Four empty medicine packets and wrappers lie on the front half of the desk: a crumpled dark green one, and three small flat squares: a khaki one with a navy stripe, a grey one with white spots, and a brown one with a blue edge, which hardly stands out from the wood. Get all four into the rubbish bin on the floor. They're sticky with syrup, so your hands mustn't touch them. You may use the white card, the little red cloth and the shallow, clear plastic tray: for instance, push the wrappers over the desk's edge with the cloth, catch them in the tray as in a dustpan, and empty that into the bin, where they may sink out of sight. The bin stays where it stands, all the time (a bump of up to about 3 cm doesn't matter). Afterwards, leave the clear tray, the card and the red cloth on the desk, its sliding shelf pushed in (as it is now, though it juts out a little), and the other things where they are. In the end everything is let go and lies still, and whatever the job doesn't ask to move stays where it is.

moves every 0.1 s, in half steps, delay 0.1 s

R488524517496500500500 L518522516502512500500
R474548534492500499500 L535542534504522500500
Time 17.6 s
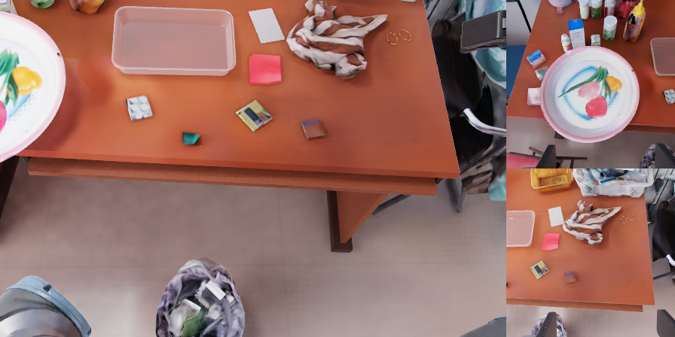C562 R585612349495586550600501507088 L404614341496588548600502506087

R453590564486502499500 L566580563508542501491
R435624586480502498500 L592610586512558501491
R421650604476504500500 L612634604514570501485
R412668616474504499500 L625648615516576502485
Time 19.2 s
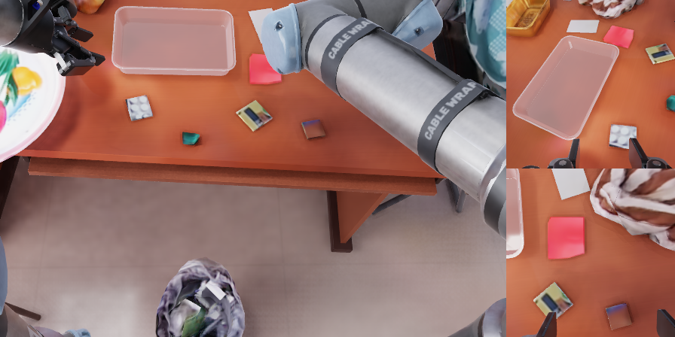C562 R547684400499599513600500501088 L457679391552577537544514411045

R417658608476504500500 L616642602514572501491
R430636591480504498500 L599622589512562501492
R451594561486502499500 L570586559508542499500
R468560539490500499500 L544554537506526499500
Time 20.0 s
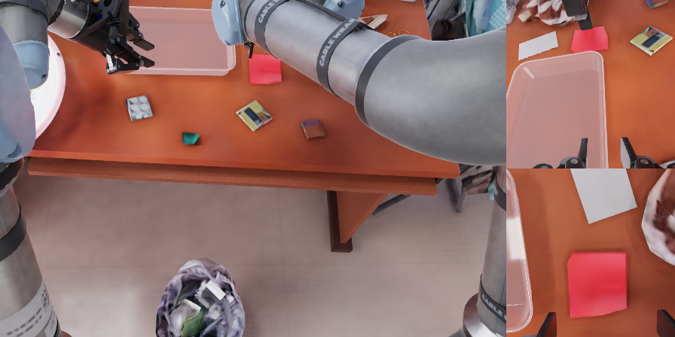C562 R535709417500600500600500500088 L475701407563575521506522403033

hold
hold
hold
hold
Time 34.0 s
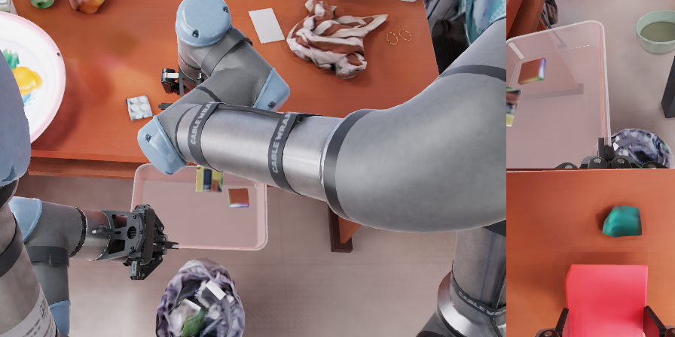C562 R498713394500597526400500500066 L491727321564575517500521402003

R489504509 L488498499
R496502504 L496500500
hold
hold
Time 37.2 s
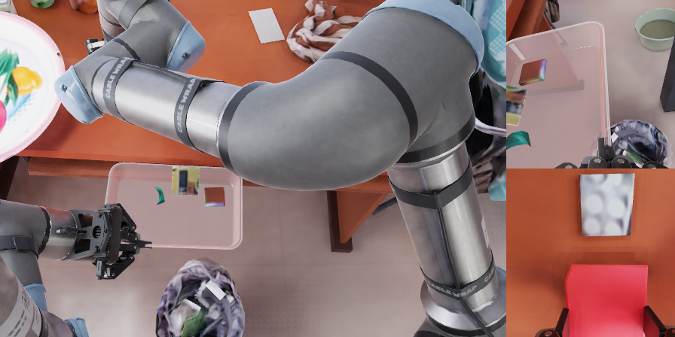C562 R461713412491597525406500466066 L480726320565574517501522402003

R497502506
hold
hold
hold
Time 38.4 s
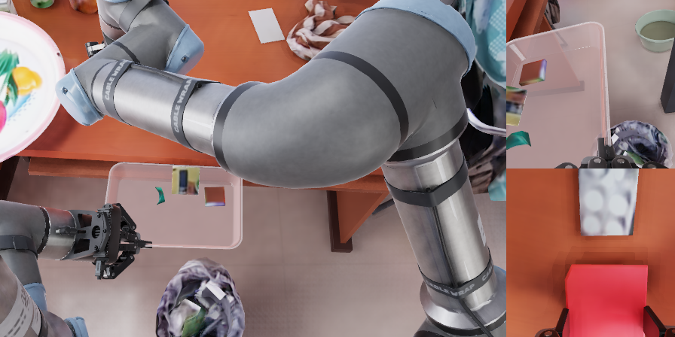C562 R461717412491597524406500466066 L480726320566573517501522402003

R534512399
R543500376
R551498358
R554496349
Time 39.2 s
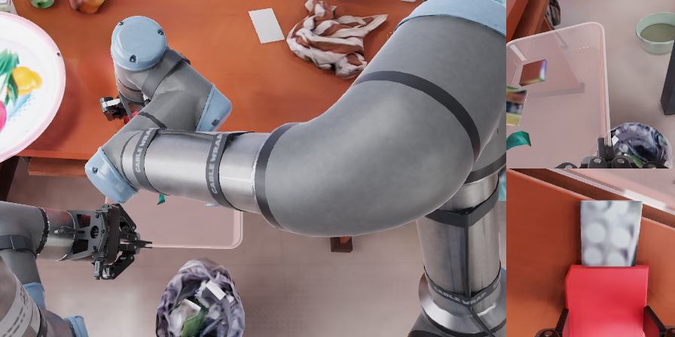C562 R471719383491597524406500466066 L480726320567572517501522402003

R550498368
R536498405
R522496438
R512496465
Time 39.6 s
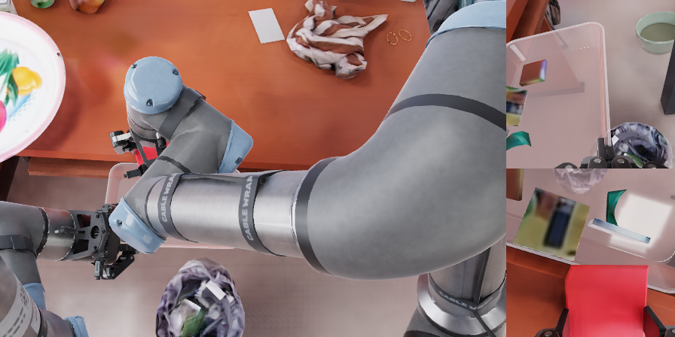C562 R477719367491597524406500466066 L480726320567573517501522402003

R506496483
R501496492
R500498496
hold
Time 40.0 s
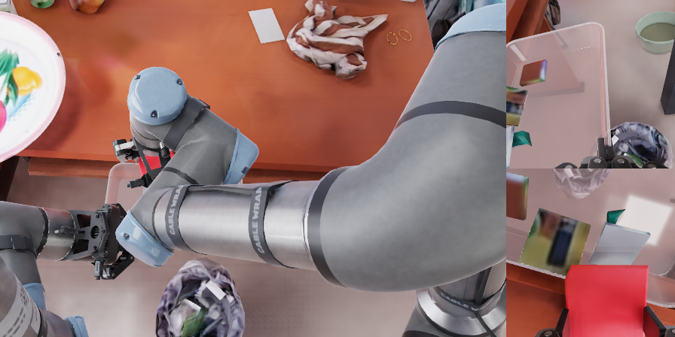C562 R479719364491597524406500466066 L480726320567573517501522402003

hold
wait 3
R512480515
R527458529
R560444542498502500490
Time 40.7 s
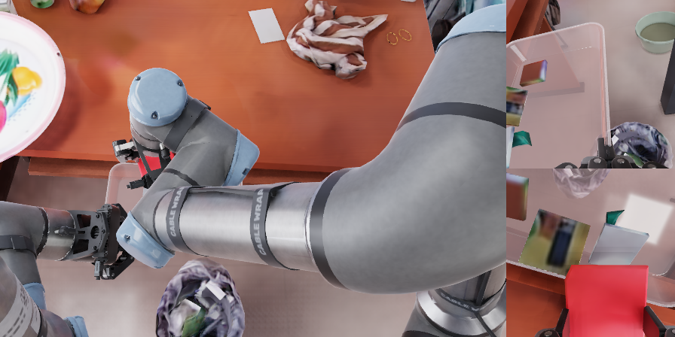C562 R479718364491596525406500466066 L480726320567573517501522402003

R589436551496504500490
R632450550492510499490 L496504476500510500497
R666466547488514499490 L493510451500522498497
R695482542484518498490 L489550434498534500497
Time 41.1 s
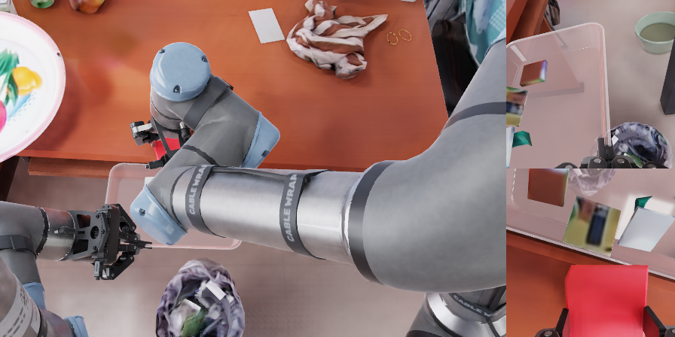C562 R488712370492597524405500467066 L480726320567573516500522402003

R711492538482520496490 L488588424498544502497
R719498537482522496490 L487638432497546506497
R722500535482522496490 L486676442497548508497
R724502533482522496490 L480704458499544514497
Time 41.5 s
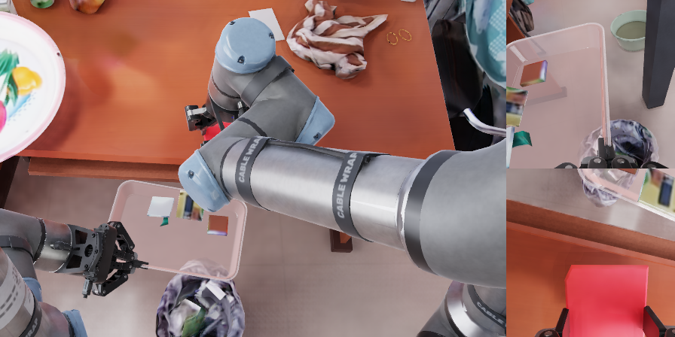C562 R512710375495598518403499475066 L478735312568573505484521404003

R724502533482522498490 L477722466500540518497
R724502533482524498490 L470732479501534526497
R724502533482524498490 L465736488503530532497
R724502533482524498490 L460736496504526539497
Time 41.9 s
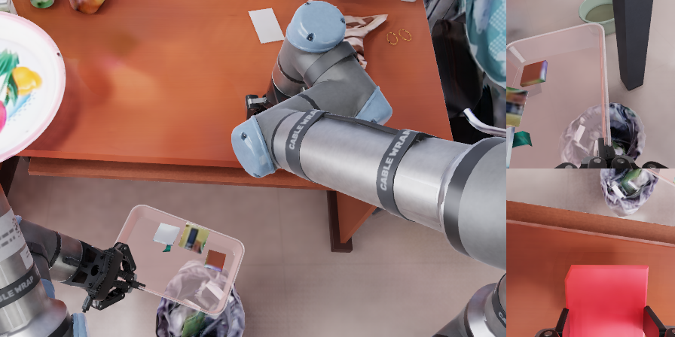C562 R539710380497599511401499484066 L475760309563578494467519408003

R724500535482524498490 L456736501504522541497
R708508531484522498490 L453736505504520541497
R692514528484520498490 L453734507506518541497
R643540521488514499490 L457720506505518547497
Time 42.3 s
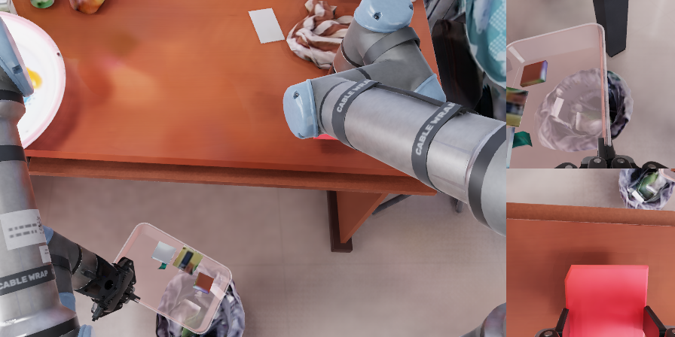C562 R565710384499600504400499494066 L470788309548587489455514412003

R599564514492510499490 L463706506507518551497
R557570508494506499490 L484648500506512559497
R530566505 L502592498505508565497
R516548502498500500514 L515542495506502561497
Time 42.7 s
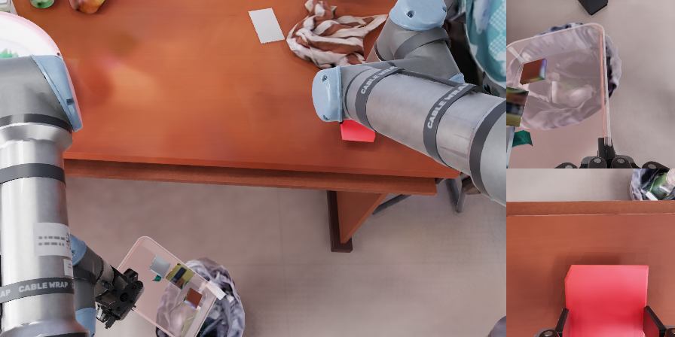C562 R579716386500600501400500499066 L466812310529595488447506415003

R508534499498500500509 L522506496506500555497
R504520498500500500518 L526484499507498549497
R502512498500500500518 L528472499507498545497
R502480498500500500518 L541462496507496551497
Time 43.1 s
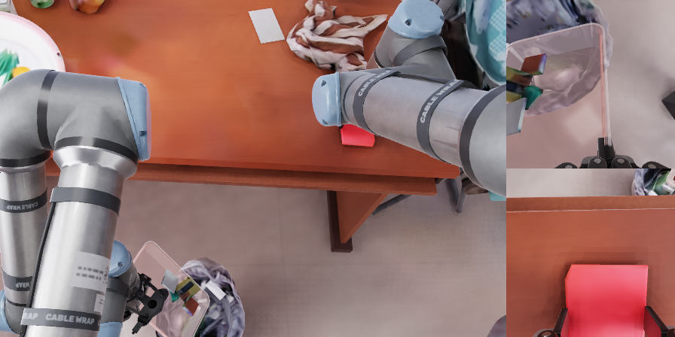C562 R580720386500600500400500500072 L468815309505599490446494416003

R502452498500500500511 L553454493508496559497
R509414493498500500506 L569452491507494569497
R515380493500500500505 L583452490508494577497
R527354487 L603456493507492585497
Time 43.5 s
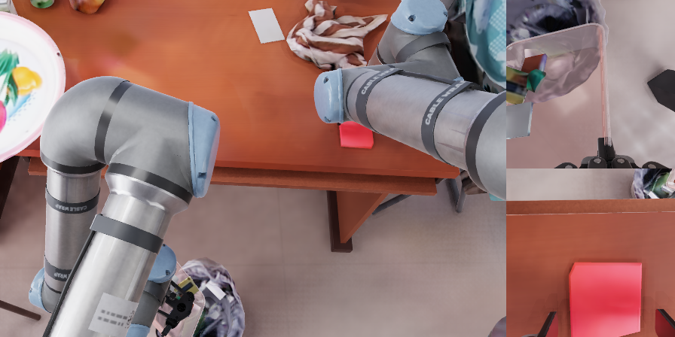C562 R581716386500600500400500500086 L473811308482598491451483415003

R536336482 L619460492507492589497
R538348480 L632462491507492591497
R536364482 L642462492507492593497
R527404487 L642462490507492591497
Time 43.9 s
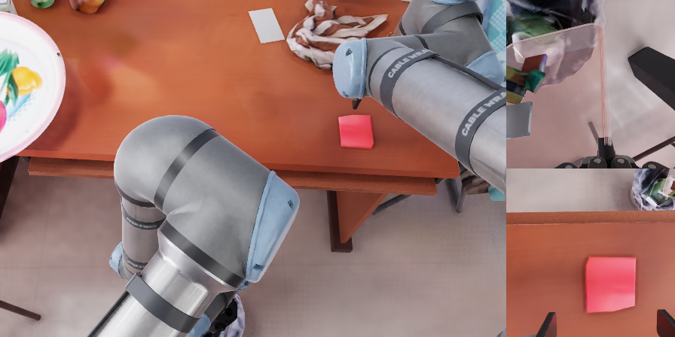C562 R584698384500600500400500500088 L486808307450586491462469413003

R519438492 L642462490507494591497
R511464495 L624466489504494581497
R506480497 L605470491505496569497
R502490498 L577476492503498551497
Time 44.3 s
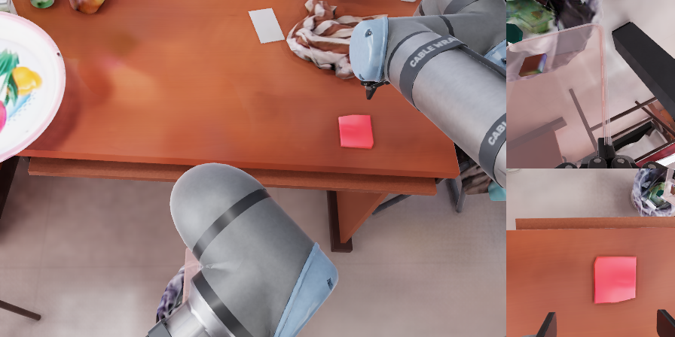C562 R587689383500600500400500500088 L501804306424565490478460411003

L547484495503498532497
L524490496502500518497
R498506502 L510496497501500508497
R498506502 L504498498
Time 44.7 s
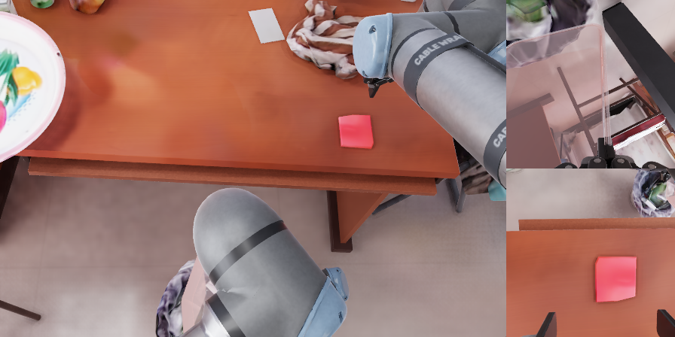C562 R587688383500600500400500500088 L509802305415551490485458410003

R498506502
R498506502
R498506500
R498504498
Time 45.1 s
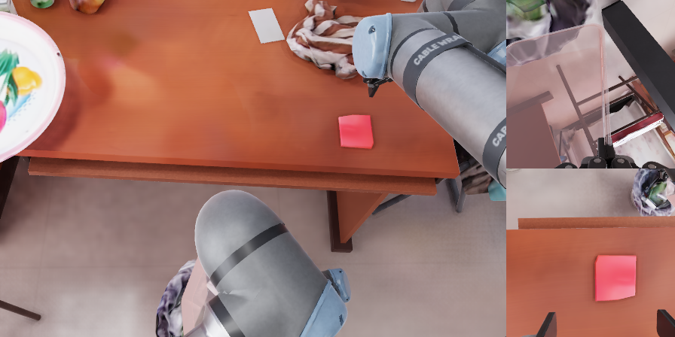C562 R587688383500600501400500500088 L509802305414550490486458410003

hold
hold
hold
hold
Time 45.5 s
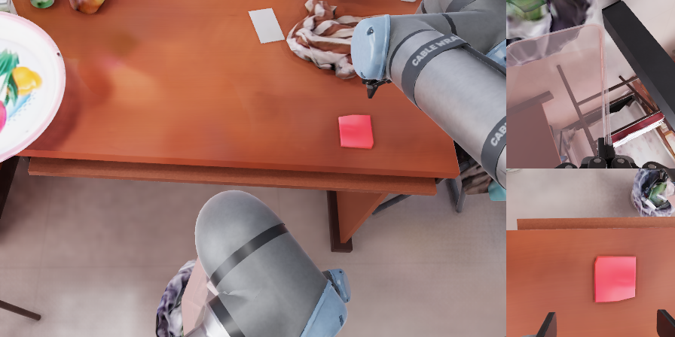C562 R587689383500600500400500500088 L509802305414550490486458410003

hold
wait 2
L504482502501498488497
L504464502502494476497
L510432505507490454497
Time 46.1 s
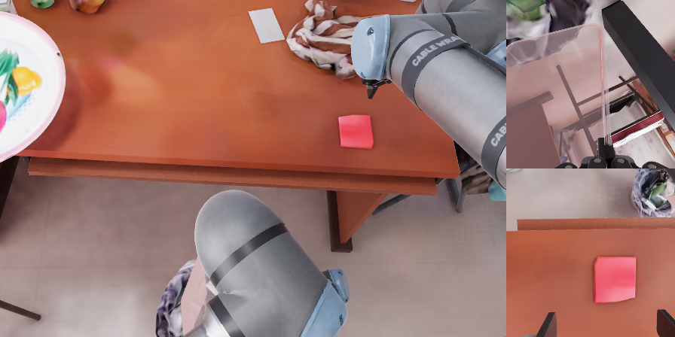C562 R587689383500600500400500500088 L509802305415551490485458410003

L511406507509486437497
L513384507512484423497
L515370508513482413497
L515360508513480409497
